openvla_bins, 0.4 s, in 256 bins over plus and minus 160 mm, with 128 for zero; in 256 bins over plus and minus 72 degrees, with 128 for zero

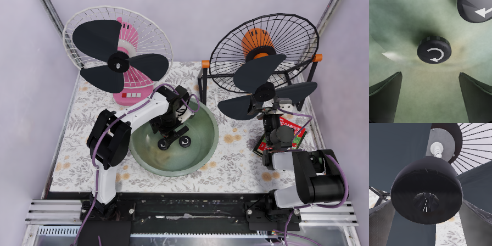R 300 -100 915, -6 -97 23, 100 -6 3, 84. L -88 60 992, -1 51 86, 64 66 -39, 79. Camera 966, -1 -51 -86

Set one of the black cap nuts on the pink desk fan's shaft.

136 97 126 128 128 128 127 128 128 128 128 128 128 230
